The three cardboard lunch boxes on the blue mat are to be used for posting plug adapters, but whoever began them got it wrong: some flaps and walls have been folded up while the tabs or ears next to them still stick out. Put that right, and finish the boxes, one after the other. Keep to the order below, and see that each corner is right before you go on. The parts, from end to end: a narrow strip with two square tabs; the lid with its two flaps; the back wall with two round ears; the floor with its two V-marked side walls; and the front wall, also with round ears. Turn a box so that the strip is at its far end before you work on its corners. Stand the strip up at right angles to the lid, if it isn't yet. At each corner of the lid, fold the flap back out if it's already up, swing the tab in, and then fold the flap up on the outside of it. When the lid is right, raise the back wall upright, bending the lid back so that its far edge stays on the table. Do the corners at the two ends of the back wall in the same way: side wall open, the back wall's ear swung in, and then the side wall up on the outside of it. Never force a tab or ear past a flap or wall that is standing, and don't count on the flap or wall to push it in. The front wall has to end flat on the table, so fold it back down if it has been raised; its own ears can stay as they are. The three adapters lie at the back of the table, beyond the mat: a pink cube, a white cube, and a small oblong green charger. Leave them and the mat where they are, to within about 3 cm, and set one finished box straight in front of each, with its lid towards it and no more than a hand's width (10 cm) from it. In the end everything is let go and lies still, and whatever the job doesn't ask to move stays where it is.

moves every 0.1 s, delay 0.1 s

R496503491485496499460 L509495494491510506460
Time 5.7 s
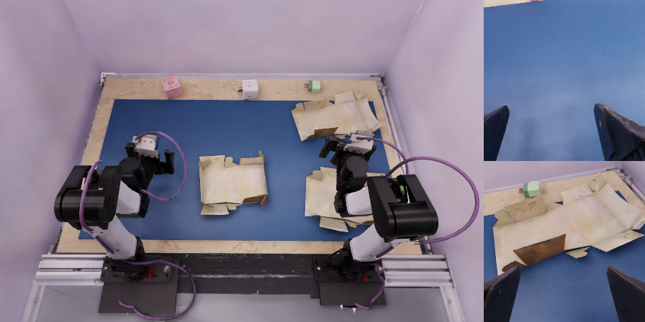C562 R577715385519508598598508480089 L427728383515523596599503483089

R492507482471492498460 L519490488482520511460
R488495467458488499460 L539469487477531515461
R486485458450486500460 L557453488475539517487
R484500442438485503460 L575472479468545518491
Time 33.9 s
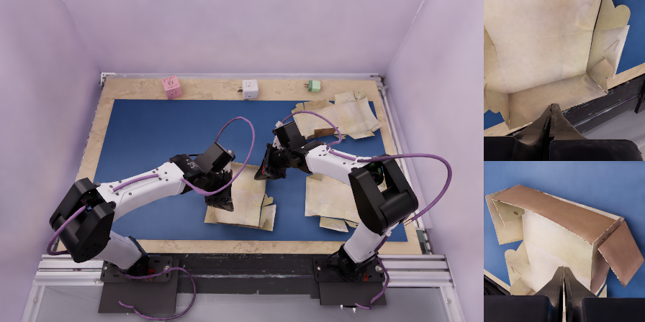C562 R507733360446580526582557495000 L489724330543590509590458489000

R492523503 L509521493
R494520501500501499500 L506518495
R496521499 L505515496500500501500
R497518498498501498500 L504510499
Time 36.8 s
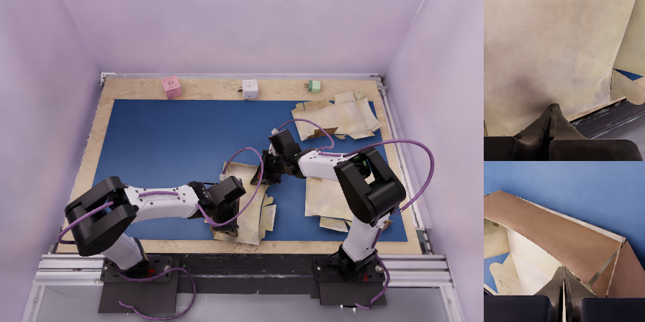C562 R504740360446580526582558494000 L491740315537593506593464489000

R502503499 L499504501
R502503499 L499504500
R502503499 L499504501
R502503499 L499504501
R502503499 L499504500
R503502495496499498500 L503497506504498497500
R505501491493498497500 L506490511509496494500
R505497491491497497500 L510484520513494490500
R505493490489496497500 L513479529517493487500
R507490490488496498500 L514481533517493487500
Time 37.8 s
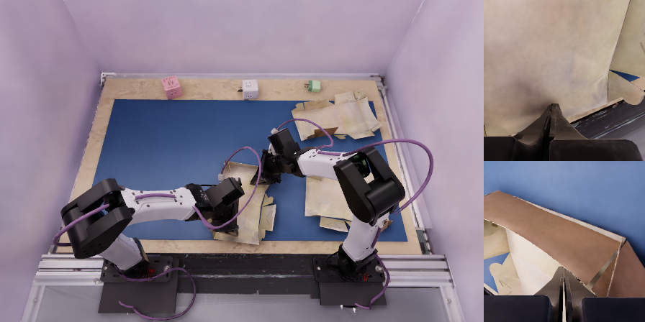C562 R504740360447581524583556493000 L492739317540591511591461489000

R506486490488495499500 L512485532516493488500
R506482492489495501500 L509492525513494490500
R506479496490496503500 L505496521510495492500
R506478498492497504500 L504499516507496494500
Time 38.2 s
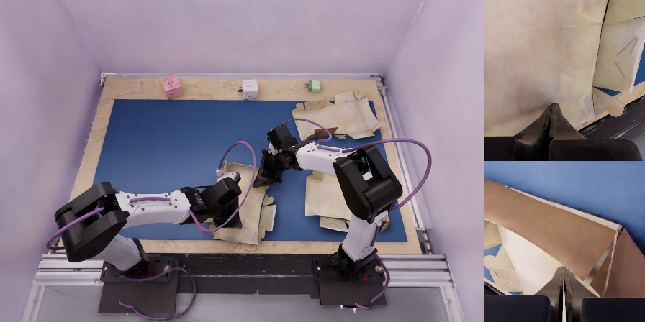C562 R506740357451586513585551489000 L494738322547585523588455488000

R504478500494497505500 L504501513506497495500
R502480501496497506500 L503504510504497497500
R499481502497497506500 L500508507502498499500
R498482504499497506500 L500506506
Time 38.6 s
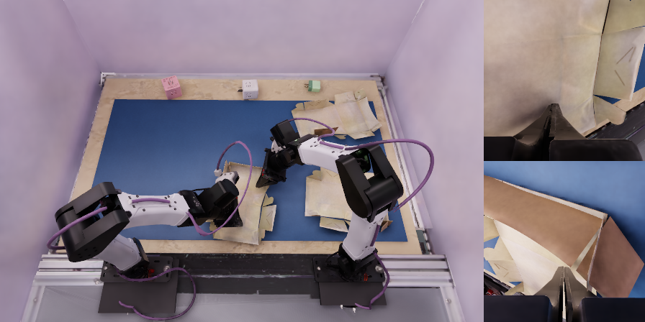C562 R509738356451587507586549486000 L495739324550582528587452487000

R496483504500497506500 L497506505
R496483505501498506500 L495506504
R496483505501498506500 L494506503
R496483506501498506500 L494506503
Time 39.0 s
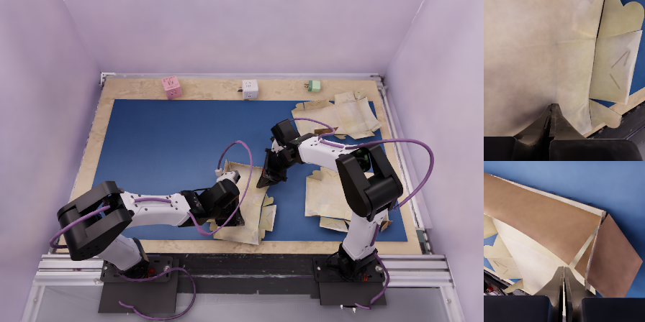C562 R509738356451587506586549486000 L496739325551581528586451487000

R496484506501498506500 L494506503
R496488504501499505500 L494506502
R497492500501499503500 L494506502
R499495499 L494506502
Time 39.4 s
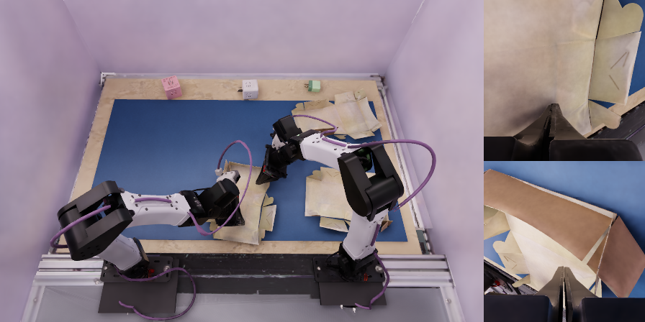C562 R508735357447585505584553487000 L496739325552581529586450487000

R499496500 L494506502
R500497500 L494506502
R500497500 L494506501500499503500
R500497500 L493506501500499503500
R500498500 L493506501500499503500
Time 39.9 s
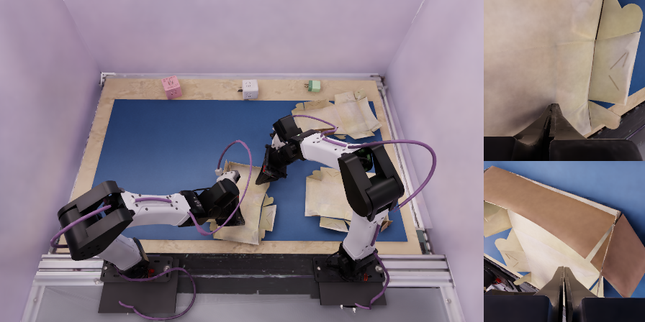C562 R508734357446584505583554487000 L497739325552581529586450487000

L493506501500499503500
R501502499 L493506501500499503500
R501503499 L493506501500499503500
R501503499 L493506501500499503500
R501503499 L493506501500499503500
R501503499 L493506501500499503500
R501503499 L493506501500499503500
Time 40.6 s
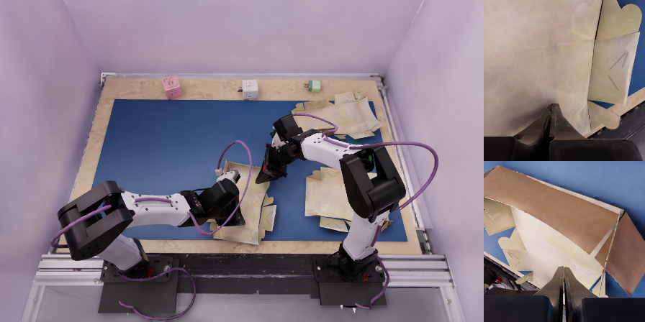C562 R508733357446584506583554488000 L497739325552580529585449487000

R500503499 L493506501500499503500
R501502499 L493506501499499503500
R501503499 L493506501499499503500
R501502500 L493506501499499503500
L493506501500499504500
R511502496498497499500 L493506501500499504500
R523503491495494498500 L493506501500499504500
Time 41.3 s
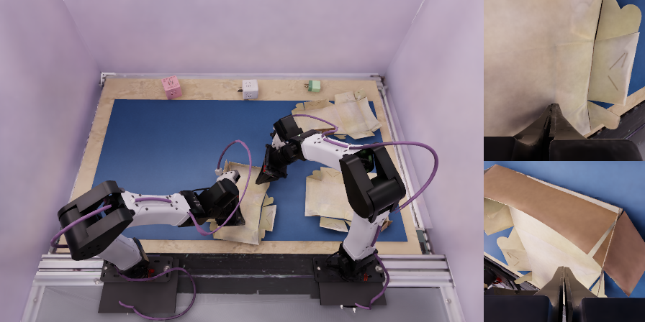C562 R508734357446584505583554488000 L497739325552580529585449487000

R533504489494494497500 L493506501500499504500
R539504488492494497500 L493506501500499504500
R537501489493494500500 L493506501500499504500
R535499490495493502500 L493506501500499504500
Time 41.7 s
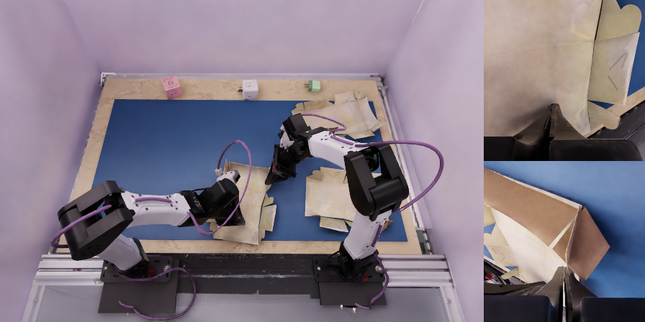C562 R517735357449586502585551488000 L497739325552580529585449487000

R536497499497497505500 L493506501500499504500
R537495506499500507500 L493506501500499504500
R526491529507508509500 L493506501500499504500
R513488550515513510500 L493506501500499504500
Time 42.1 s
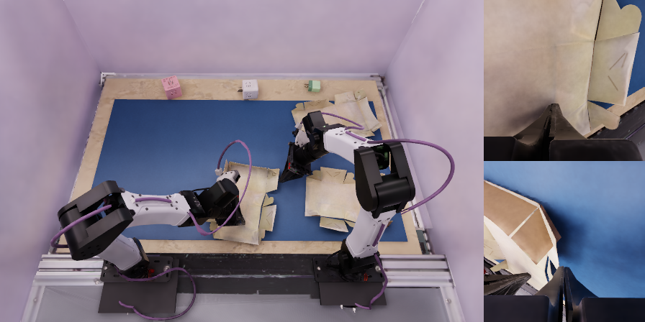C562 R529735360447585503584553487000 L497739325552580529585449487000

R492491545515511506500 L493506501500499504500
R479494534513508502500 L493506501500499504500
R471499511505503498500 L493506501500499504500
R469504495500499495500 L493506501500499504500
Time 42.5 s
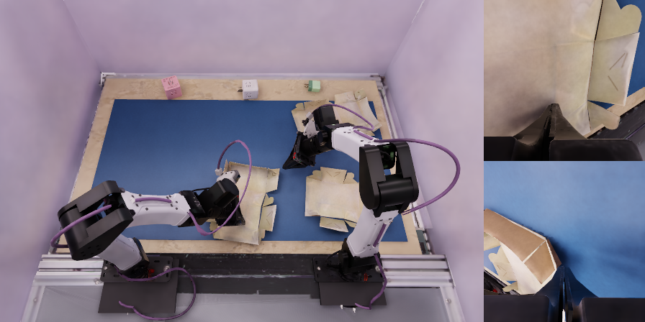C562 R530733371445581519580558486000 L497739325552580529585449487000

R475504489497499495500 L493506501500499504500
R482503490497500497500 L493506501500499504500
R486502495498502498500 L493506501500499504500
R485500497 L493506501500499504500
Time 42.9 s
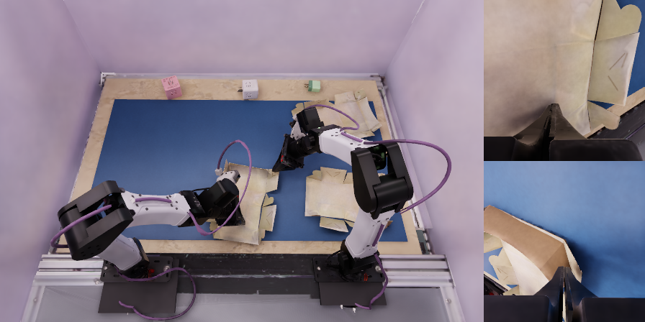C562 R522734369448583517583555488000 L497739325552580529585449487000

R483499499500502500500 L493506501500499504500
R482498501501502500500 L493506501500499504500
R483498503502502501500 L493506501500499504500
R485498504503502501500 L493506501500499504500
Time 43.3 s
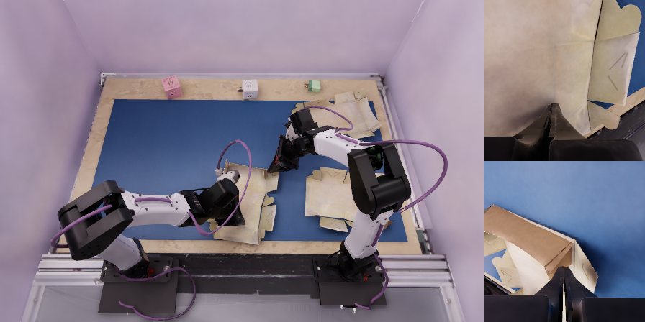C562 R518734368448584518583554487000 L497739325552580529585449487000

R489498504 L493506501500499504500
R492499503 L493506500500499504500
R512497488495494505500 L493506500500499504500
R531494474488486509500 L493506500500499504500
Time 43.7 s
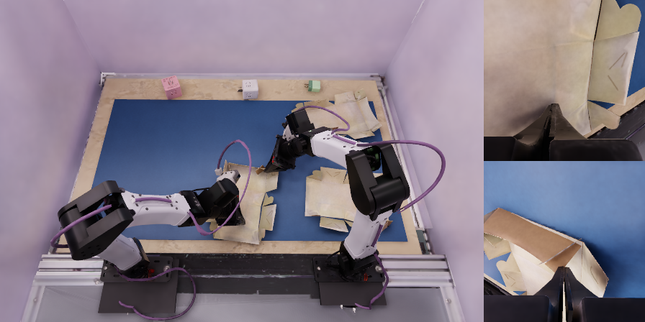C562 R516734368448583519583554487000 L497739325552580529585449487000

R544495473487488509500 L493505500500499504500
R551496477488492506500 L493505500500499504500
R531496482492494504500 L493505500500499504500
R511496483494493504500 L493505500500499504500
